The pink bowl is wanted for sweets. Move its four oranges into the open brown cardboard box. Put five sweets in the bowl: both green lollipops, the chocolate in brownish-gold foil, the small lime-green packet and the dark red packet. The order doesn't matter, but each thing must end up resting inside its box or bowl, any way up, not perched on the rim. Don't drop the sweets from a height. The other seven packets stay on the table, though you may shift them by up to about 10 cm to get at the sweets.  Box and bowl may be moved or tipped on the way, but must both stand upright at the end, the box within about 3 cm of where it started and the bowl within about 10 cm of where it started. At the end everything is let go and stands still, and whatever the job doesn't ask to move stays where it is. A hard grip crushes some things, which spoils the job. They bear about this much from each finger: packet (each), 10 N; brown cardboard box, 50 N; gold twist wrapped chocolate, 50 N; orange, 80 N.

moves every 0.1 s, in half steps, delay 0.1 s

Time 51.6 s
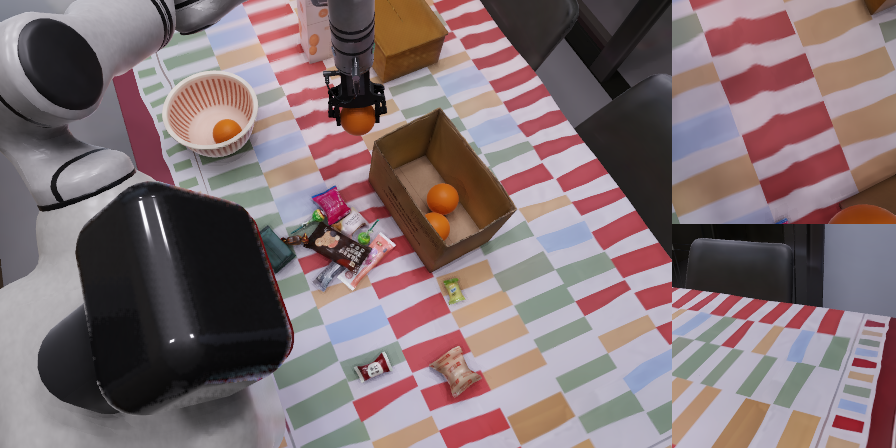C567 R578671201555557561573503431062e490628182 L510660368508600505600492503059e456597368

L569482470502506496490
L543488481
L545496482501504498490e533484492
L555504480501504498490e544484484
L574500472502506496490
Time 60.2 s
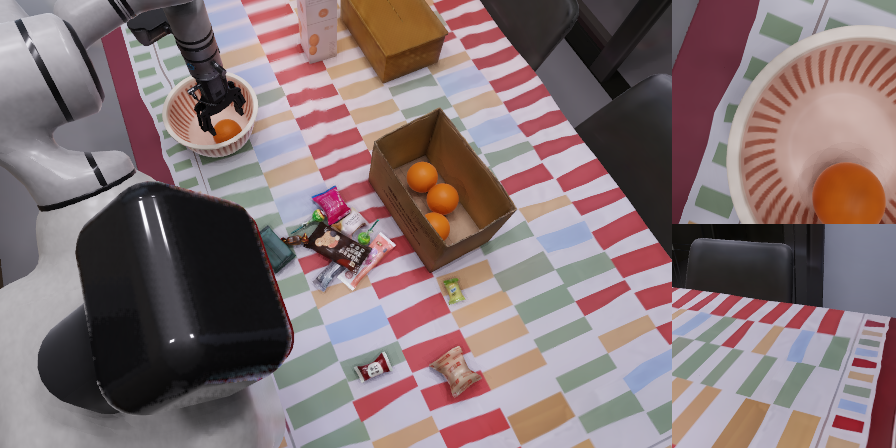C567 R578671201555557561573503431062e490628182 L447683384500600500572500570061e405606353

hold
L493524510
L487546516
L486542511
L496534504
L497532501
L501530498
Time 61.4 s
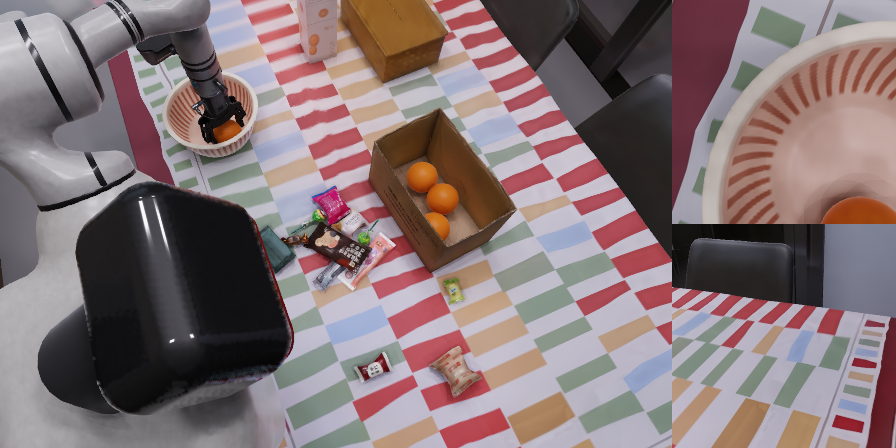C567 R578671201555557561573503431062e490628182 L444697386500600501572500570061e407610350

L504516500
L504510500
L503504499
hold
hold
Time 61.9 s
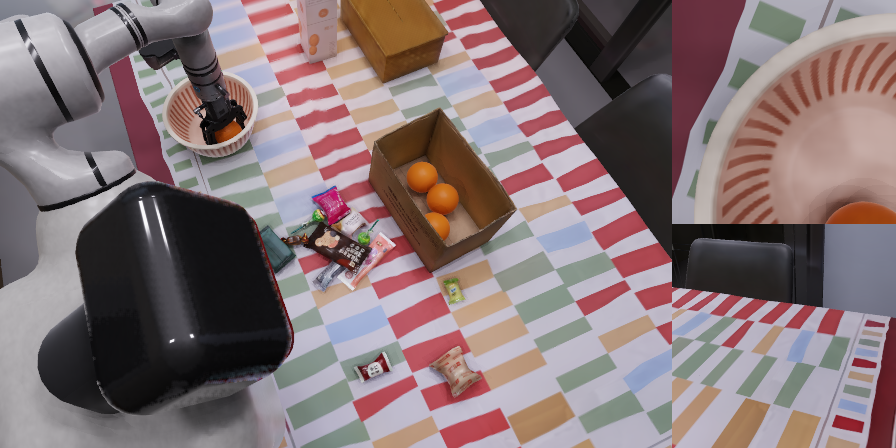C567 R578671201555557561573503431062e490628182 L444700387500600501572500570061e407611350

hold
L503500499498498499460
L503500499498498499460
L503500499500500500460
L503500499500500500460
L502500501500500500460
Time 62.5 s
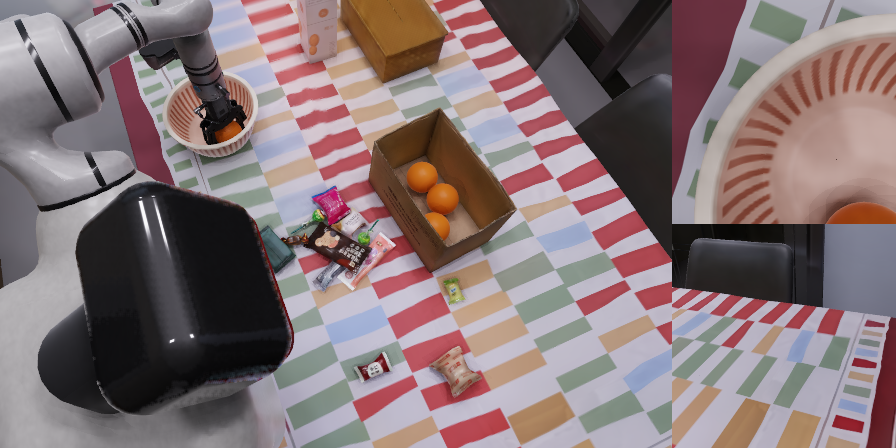C567 R578671201555557561573503431062e490628182 L444700387500600500571500570060e407611350

L503472508
L505442516
L520416523502514501490
L531406518500526500490
L556412508500536500490
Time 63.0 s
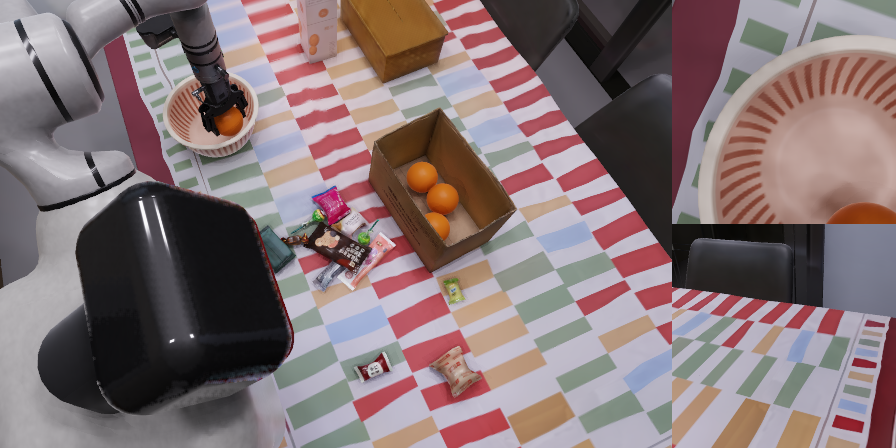C567 R578671201555557561573503431062e490628182 L447688388500600499575500566059e409607355

L570426499499538502490
L577448489498536499490
L569464487498530499490
L560474483497526501490
L564476483497526501490
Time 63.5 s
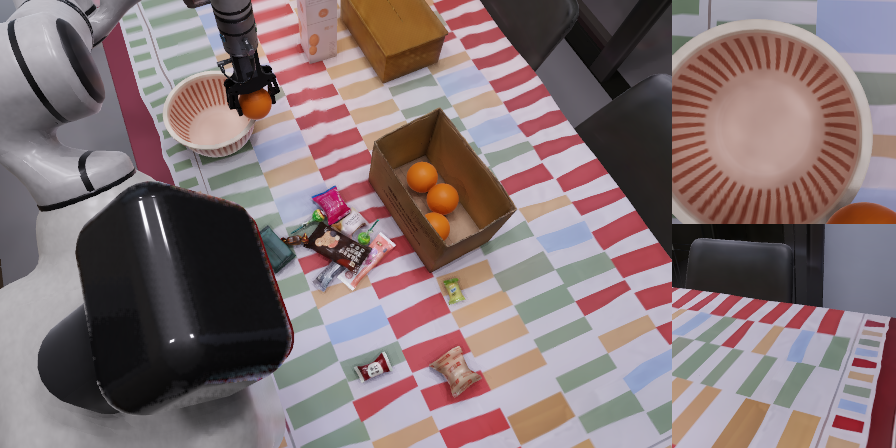C567 R578671201555557561573503431062e490628182 L464674386500600497591501541059e419601365

L565478481496528500490
L567478482496526498490
L565478481498526499490
L566480479498528499490
L566480479496526498490
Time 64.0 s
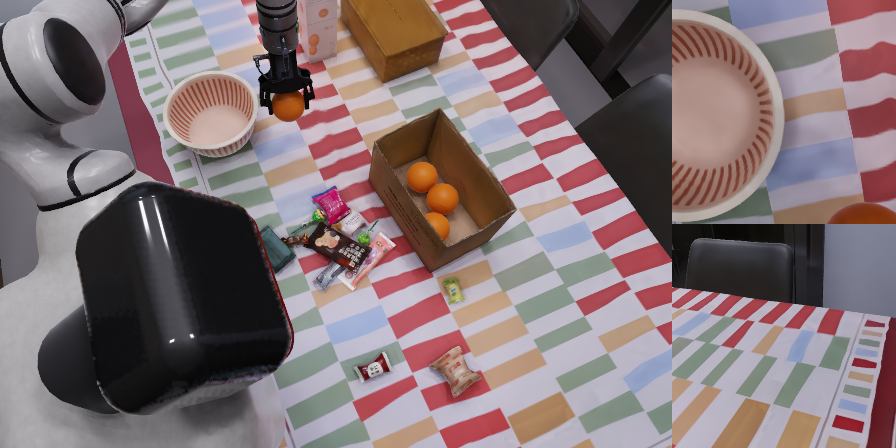C567 R578671201555557561573503431062e490628182 L480669381499600494598502517059e434598369

L567480478496526498490
L567480478497526496490
L567480478499526497490
L564480479501526498490
L569480479502526496490
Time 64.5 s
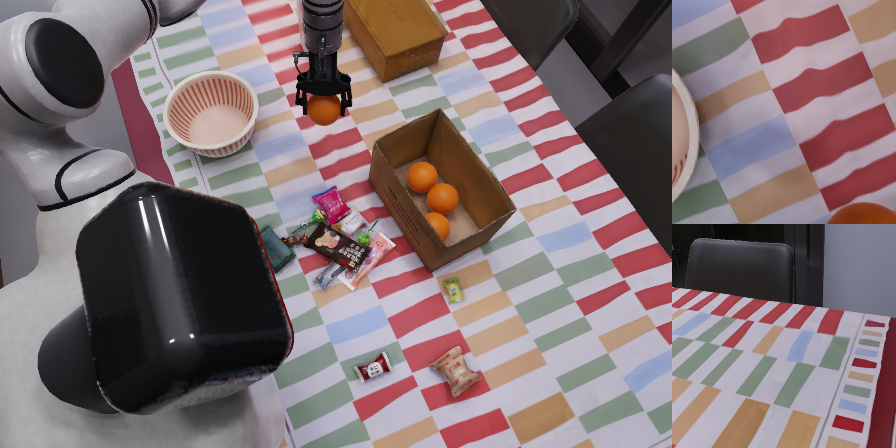C567 R578671201555557561573503431062e490628182 L497664375499600492600501494059e449595371

L566480479502526496490
L567480478502526496490e557472493
L569480479502526496490e559470489
L568478480504526496490
L567486478506526496490
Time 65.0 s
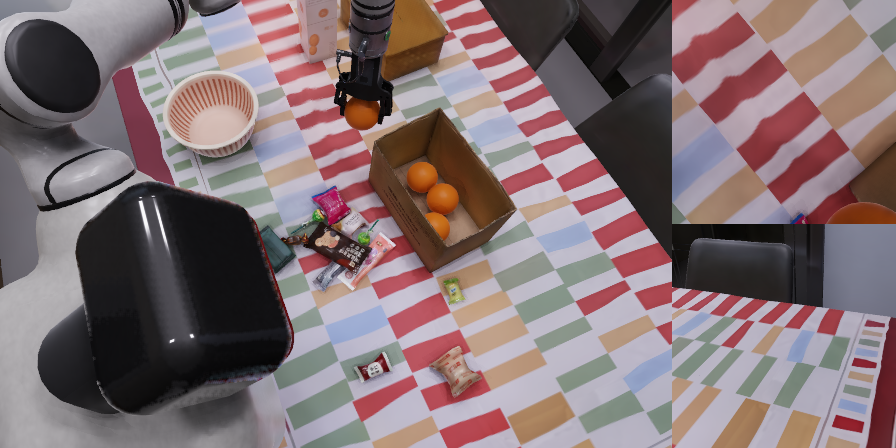C567 R578671201555557561573503431062e490628182 L513659370500600493595498470059e464589368

L569492474505526498490
L567494473504526497490
L564510470504526497490
L558526469505526498490
L553532466505526498490
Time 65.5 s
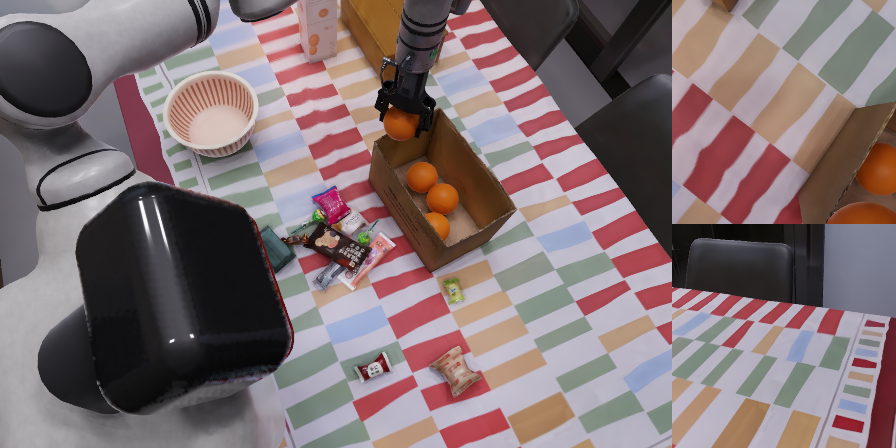C567 R578671201555557561573503431062e490628182 L529660364500600497586498448059e478586361

L539544466503526499490
L527556469503526499490
L520560470503526499490
L513564473502518501490
L508566475502510501490
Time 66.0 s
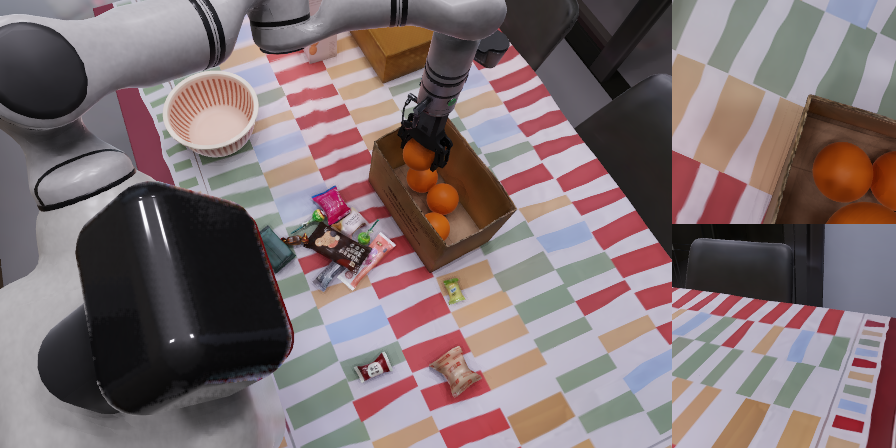C567 R578671201555557561573503431062e490628182 L538672356501600500572499430059e485590353

L505560476500508500490
L502546483500506500490
L498538490
L501534489
L500530491
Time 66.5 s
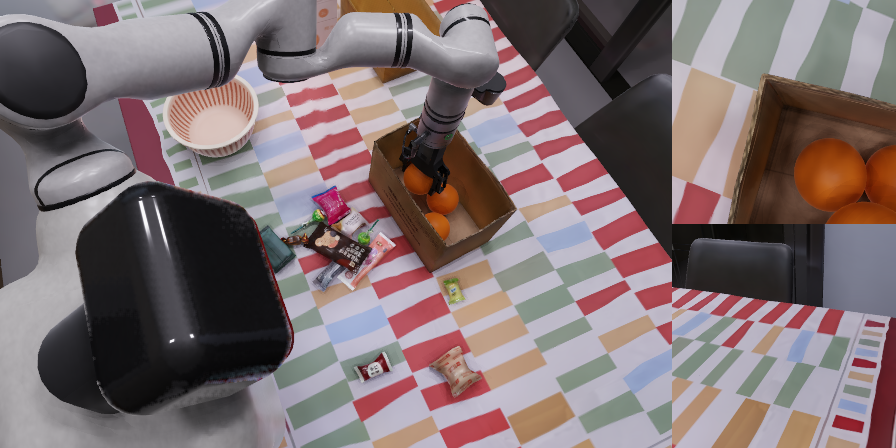C567 R578671201555557561573503431062e490628182 L539684351501600500568499427059e486595348

L501524494
L503518495
L500514496
L500514496
L501516498
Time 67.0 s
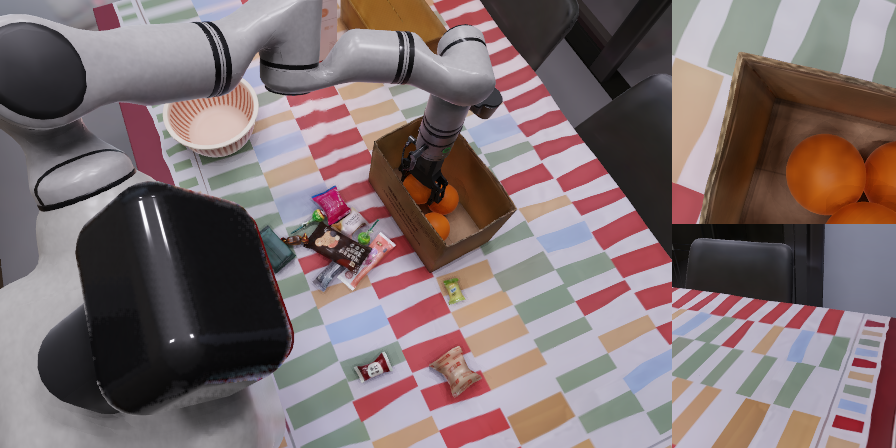C567 R578671201555557561573503431062e490628182 L540690349501600500568499427059e487597345

L499516497
L500510500
L497506505
L499502506
L499502506
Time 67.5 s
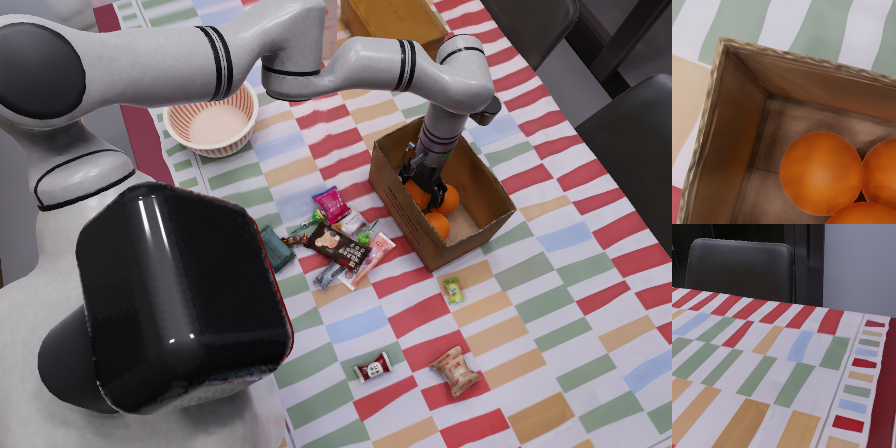C567 R578671201555557561573503431062e490628182 L540692348501600500568499427059e488598344

L499502506
L499502506
L499502506
L499502506
L499502506
L499500506502500501514
L499500506
L500502504
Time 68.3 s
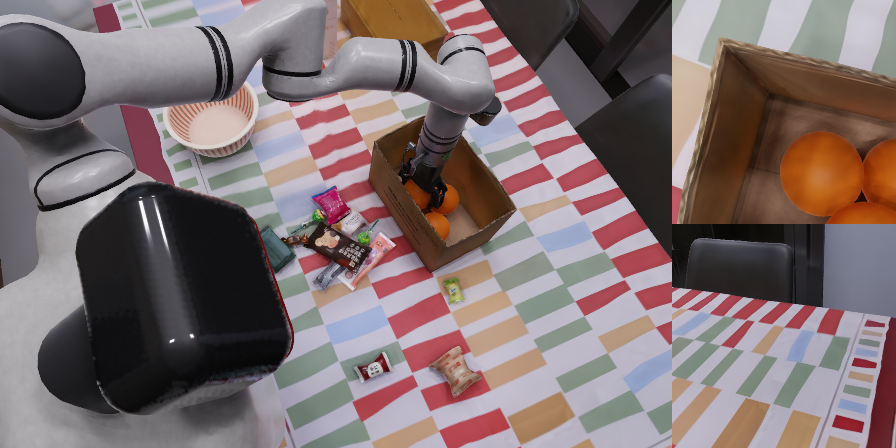C567 R578671201555557561573503431062e490628182 L540692348501600500568499427060e488598343

hold
hold
hold
L503474495
L505446489
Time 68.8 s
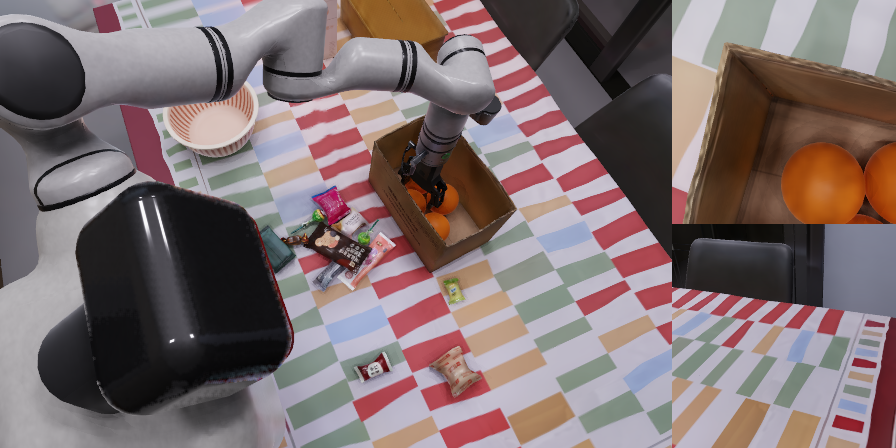C567 R578671201555557561573503431062e490628182 L540691348501600501568500427061e488597344

L513420482499496497500
L518408473499492497500
L526414457497480496500
L530424444498470495500
L528446436498472495500
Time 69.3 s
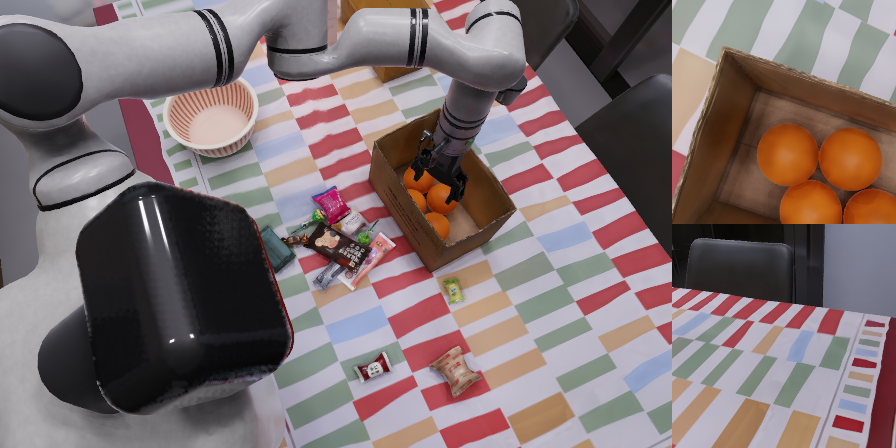C567 R578671201555557561573503431062e490628182 L544672341502600500576498435061e490592345

L527462437498474495500
L521476445497478496500
L524482443497480496500
L526486435497476496500
L523490436497480496500
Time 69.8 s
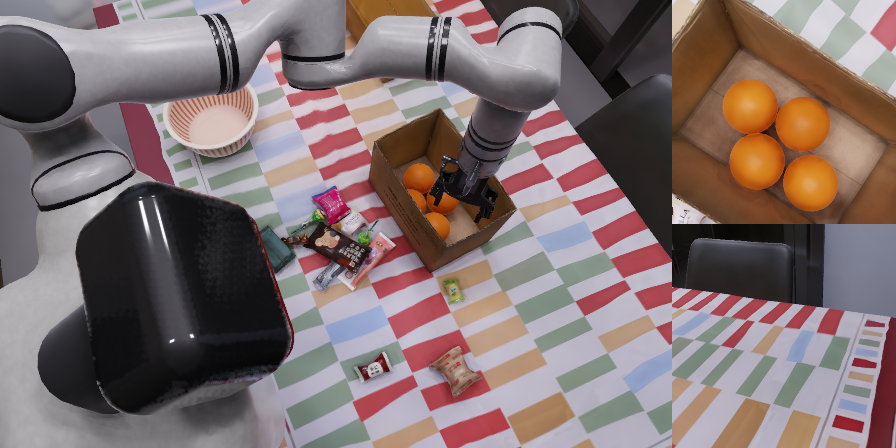C567 R578671201555557561573503431062e490628182 L550664326507600499589494456061e495588339

L524494438497480496500
L526494435497476496500
L523494436498480495500
L521506436500478496500
L520518434499476497500
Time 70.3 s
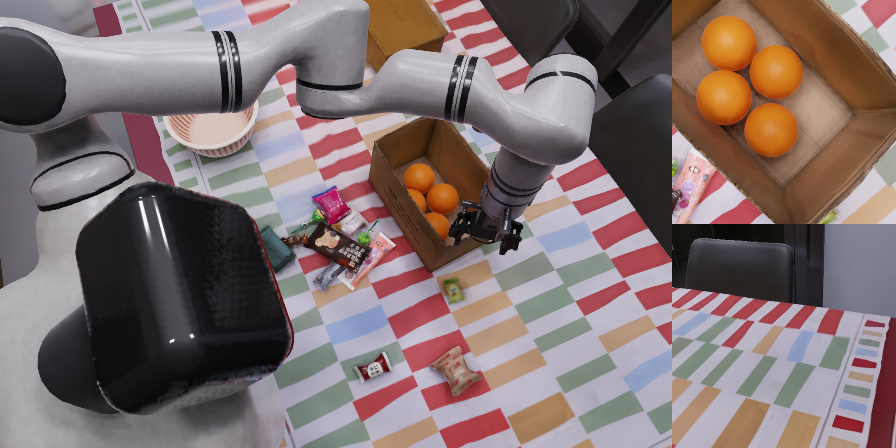C567 R578671201555557561573503431062e490628182 L556663311510599499597490476061e499587329

L516520436497480496500
L507536450497480496500
L502556461497476496500
L496556467497478496500
L489560481497478496500
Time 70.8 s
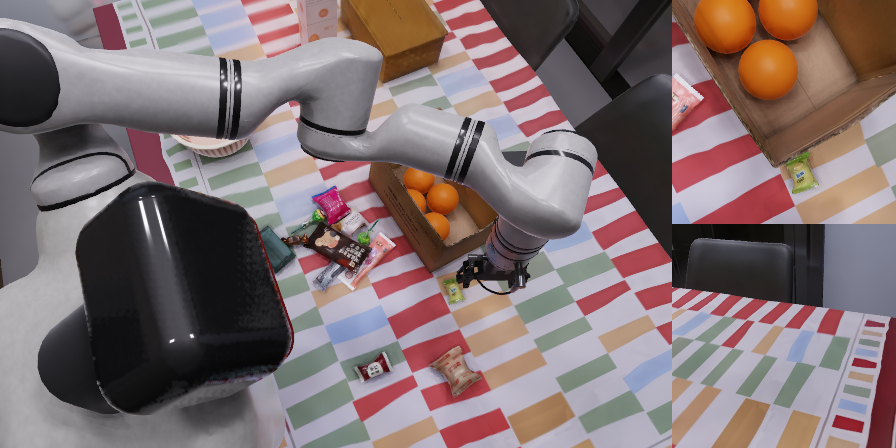C567 R578671201555557561573503431062e490628182 L559671298514599500599486498061e500591319

L488562492499478497500
L484560496498480499500
L489540495498488499500
L492532498498492499500
L494528499498492499500
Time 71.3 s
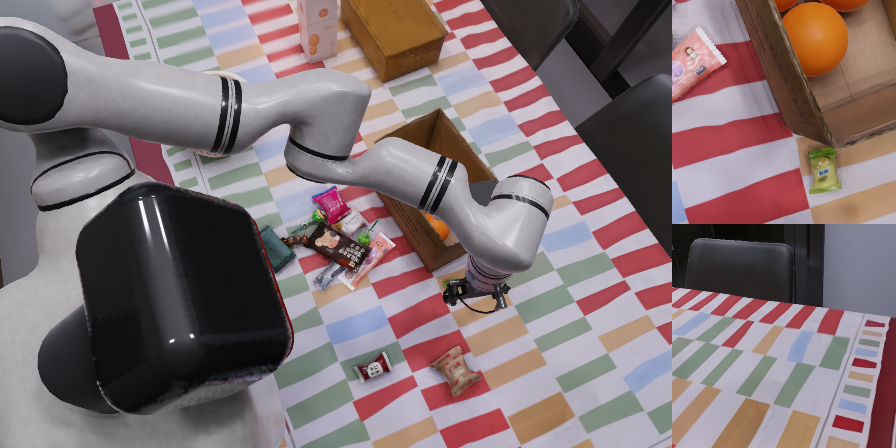C567 R578671201555557561573503431062e490628182 L557684296517599502598483513061e496599318

L491526500500492500500
L494522499500494500500
L496520500498496499500e500500509
L495518502498494499500e501498512
L497512501498494499500
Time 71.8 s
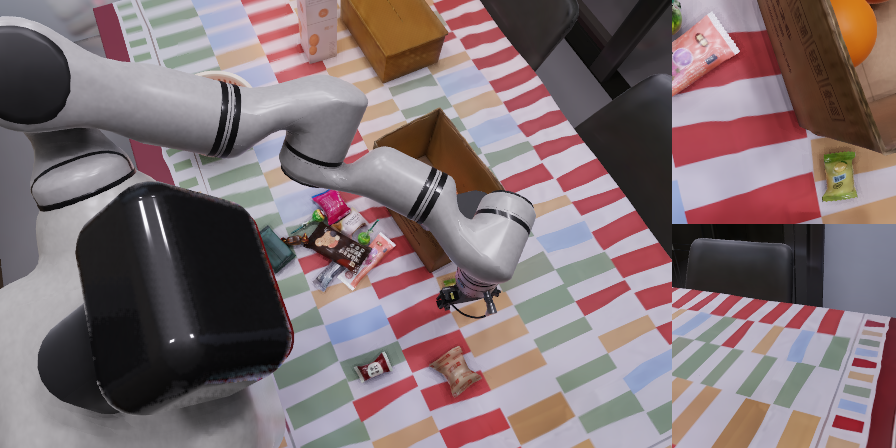C567 R578671201555557561573503431062e490628182 L556689296517598502597483518061e495601318

L497512501
L496512500500496500500
L497508501
L499504502
hold
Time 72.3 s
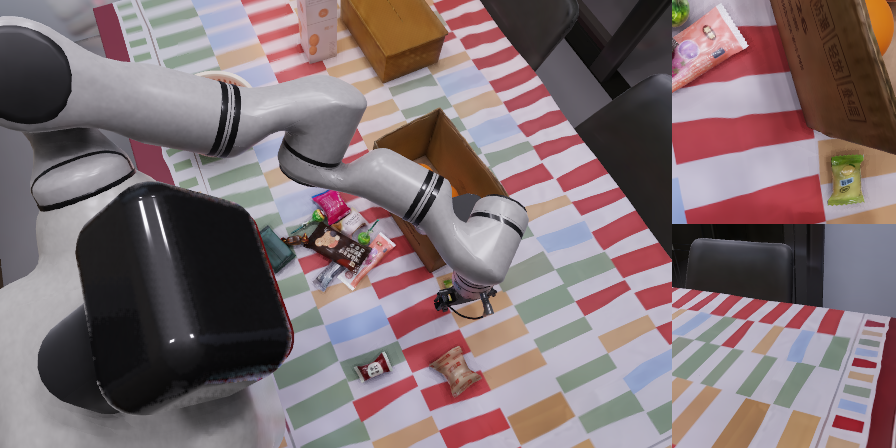C567 R578671201555557561573503431062e490628182 L555692296517598503596482521061e495602319

hold
hold
L500504504498500499495
L498508508498500499495
L497510514499500502495
L499510515500500500495
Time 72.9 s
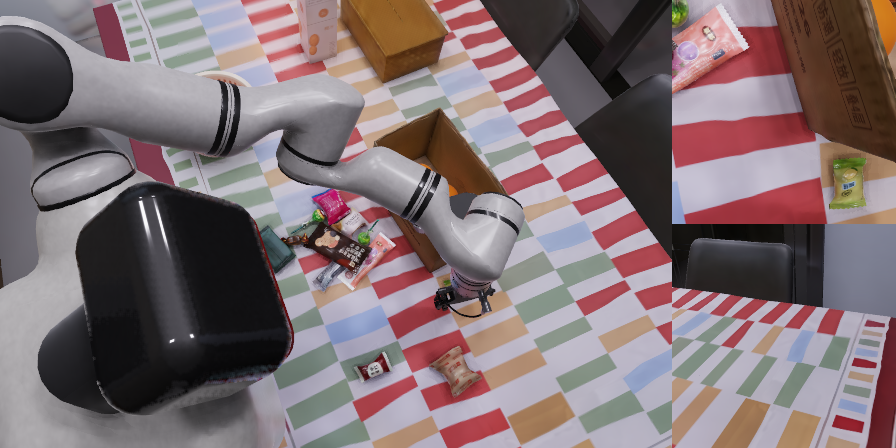C567 R578671201555557561573503431062e490628182 L555693297517598502596483521057e494602320

L500508513500498500495
L498508513500498500495e504492511
L498510513500500500495e504492511
L504506511498500499495
L501510512500500500495
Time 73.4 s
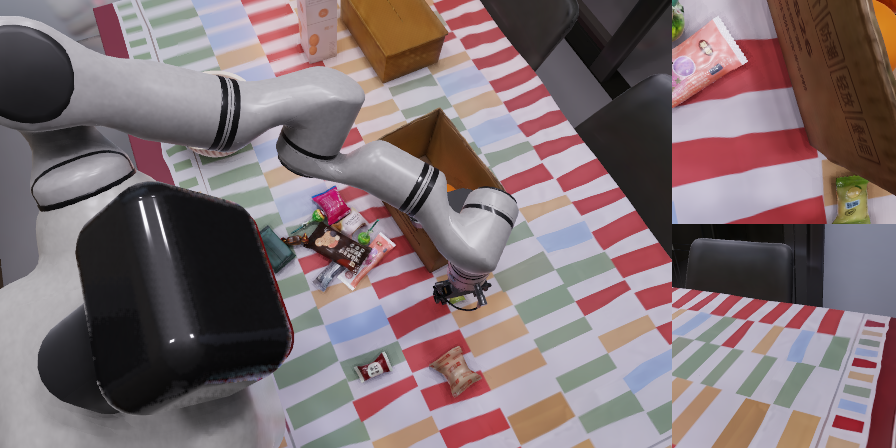C567 R578671201555557561573503431062e490628182 L555695300518598502596482521050e494602322

L498512513500498500495
L497512510499498502495
L496512512499500502495
L499510506500500500495
L500512504500500500495
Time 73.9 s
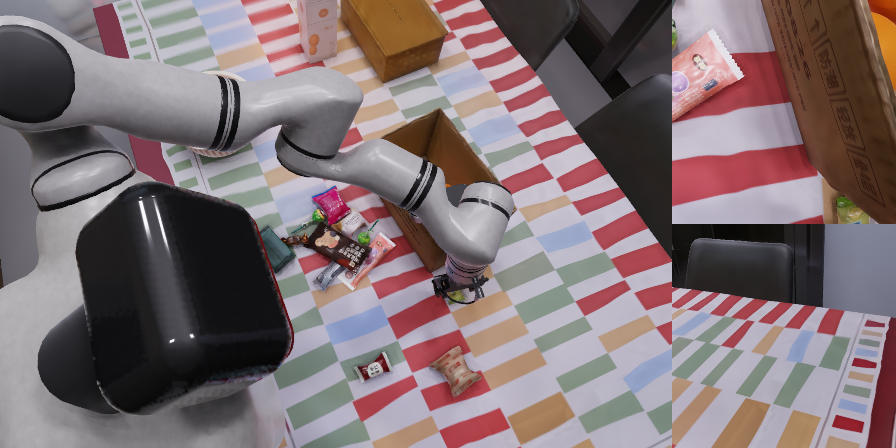C567 R578671201555557561573503431062e490628182 L555698303517598502596483521042e494602322

L500516504500500500495
L501516503500500500495
L500514500e505492498
L500512500e504492500
L505508503
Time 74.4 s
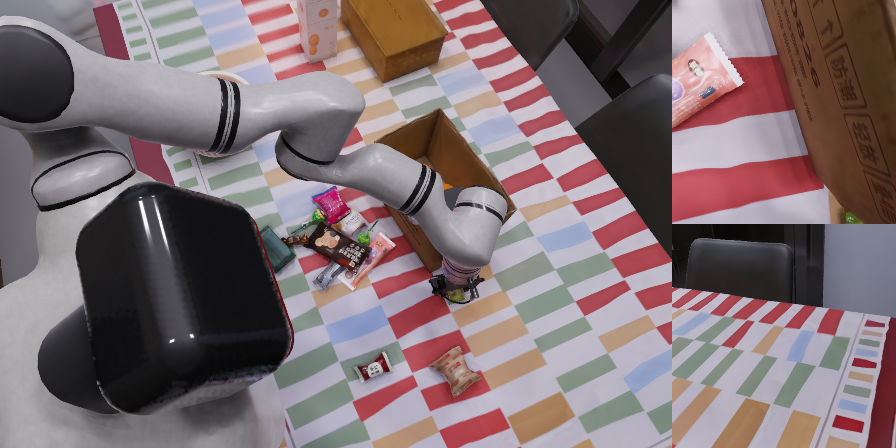C567 R578671201555557561573503431062e490628182 L555702304517599503596483521035e494603320

L504512504
L502514496
L501514494
L503514495
L503514495
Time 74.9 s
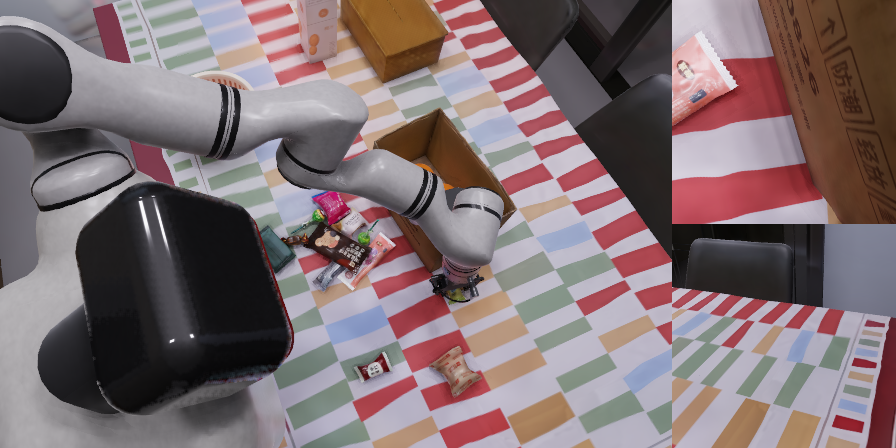C567 R578671201555557561573503431062e490628182 L555705305517598503596483521035e495602318

L501508494
L500500500
L500500500500500500500
L498500504
hold
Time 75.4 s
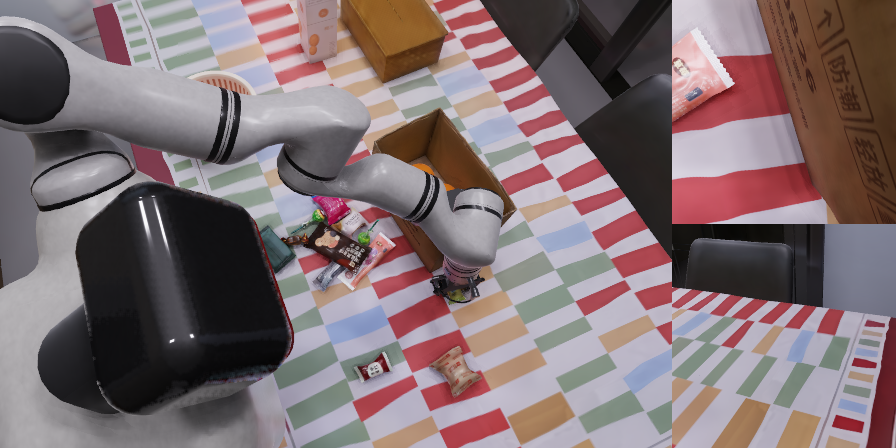C567 R578671201555557561573503431062e490628182 L556705305517599503596483521035e495602316

hold
hold
L498500495500500500495
L496500489500500500495
L497502492500500500495
L498504499500500500495
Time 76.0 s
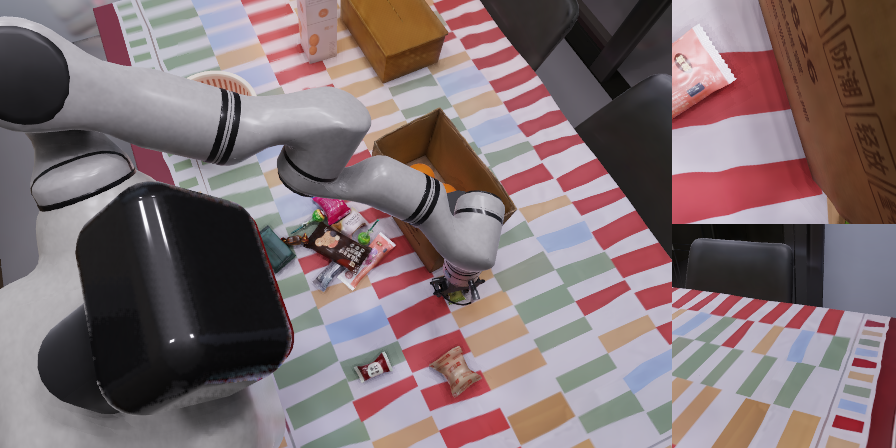C567 R578671201555557561573503431062e490628182 L556705304517598503596483521030e495602315

L499504502500500500495
L500502500500500500495
L500500500500500500495
L501500498500500500495
hold
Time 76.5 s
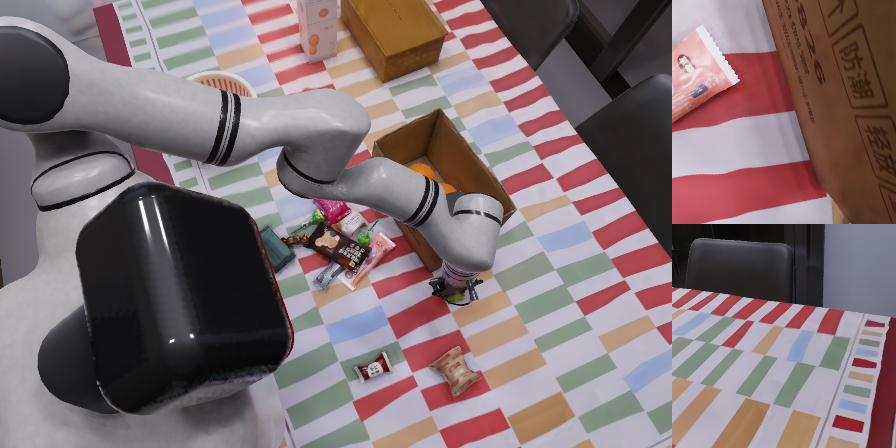C567 R578671201555557561573503431062e490628182 L555706305517599503596483521023e495602315

hold
hold
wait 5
L500476487
L498450472
L492424471501500503500
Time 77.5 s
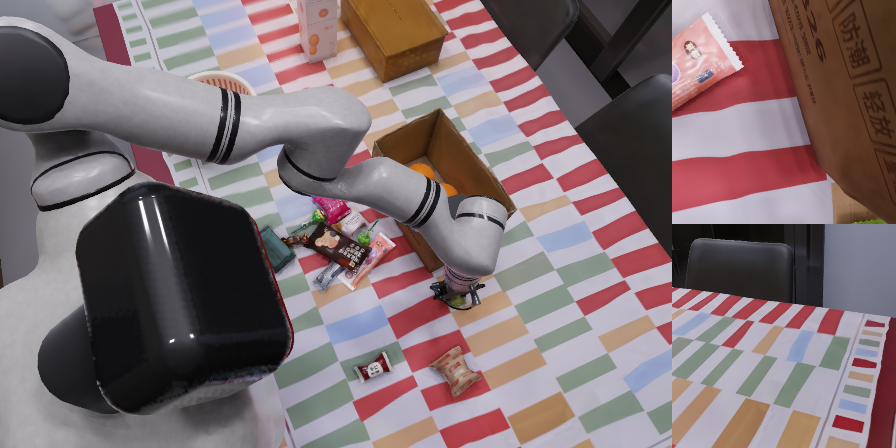C567 R578671201555557561573503431062e490628182 L555702301517599502596483521022e495601316

L486410475501500507500
L469406491501500512500
L452408507500500513500
L444440537502500514500
L446470554499498515500
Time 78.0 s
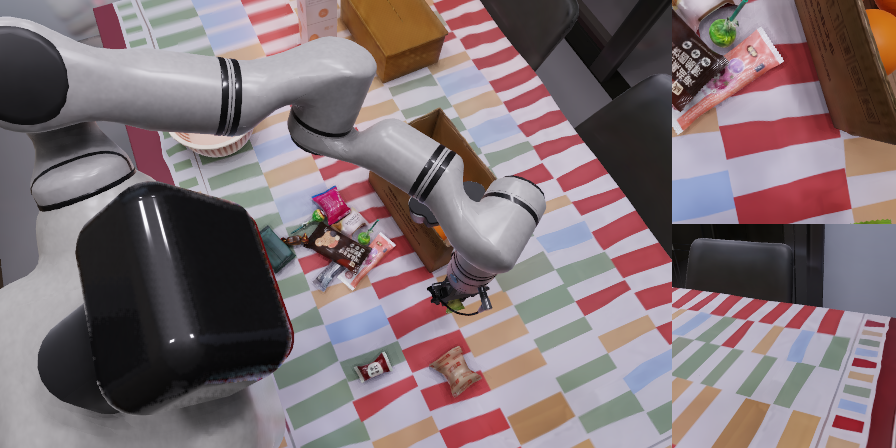C567 R578671201555557561573503431062e490628182 L547681296508600502598492520022e497594325

L445484557499496515500
L467490535500498509500
L466496537500498509500
L455496545496500512500
L445498560496498516500
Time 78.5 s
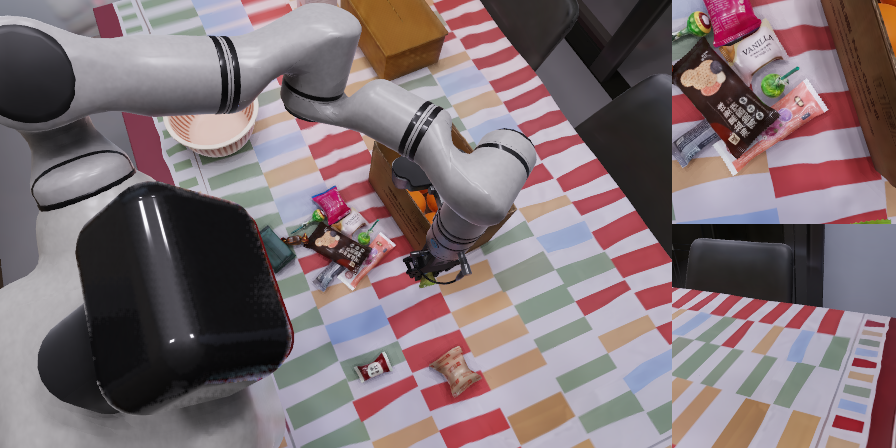C567 R578671201555557561573503431062e490628182 L535678306497600500598503520022e494594335

L467498539499498511500
L468498538498498508500
L455498545495498511500
L445498562496496513500
L465498538498498508500
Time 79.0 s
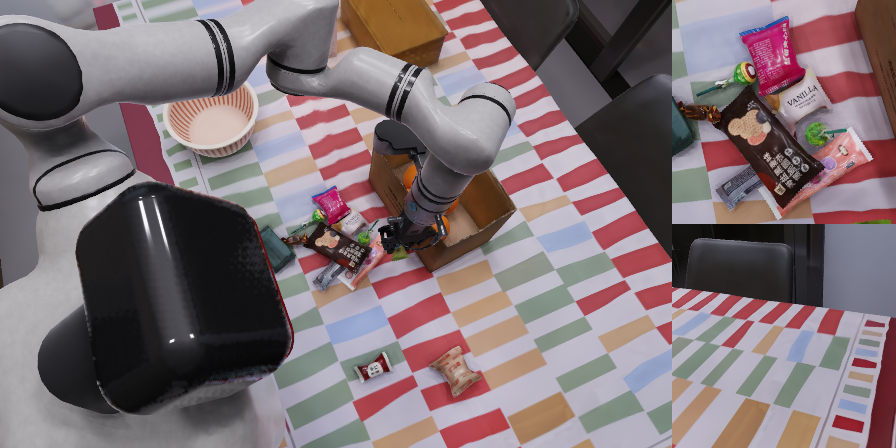C567 R578671201555557561573503431062e490628182 L524677317487599497597513520022e489594344

L466498537497498505500
L456498543495500506500
L443500561496496509500
L465500538497496505500
L465498538496498503500
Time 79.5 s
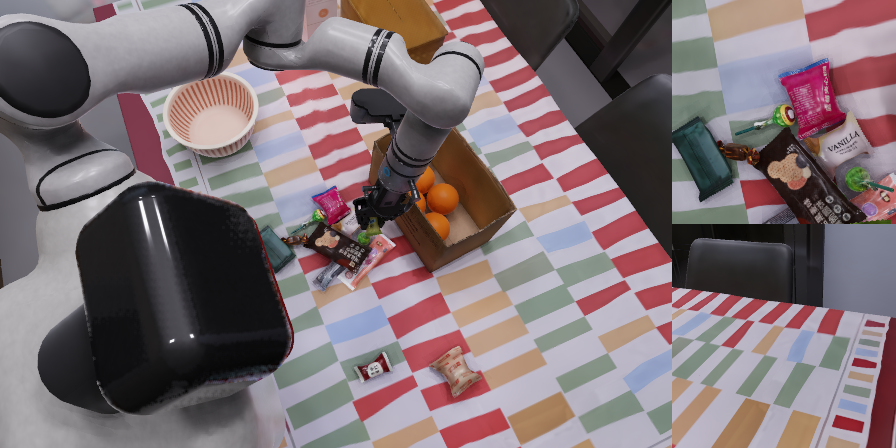C567 R578671201555557561573503431062e490628182 L514676327481598493596520520022e481595354

L455496545494500499500
L443498561495496502500
L462500539
L463500538496496498500e454508524
L455498545494498495500
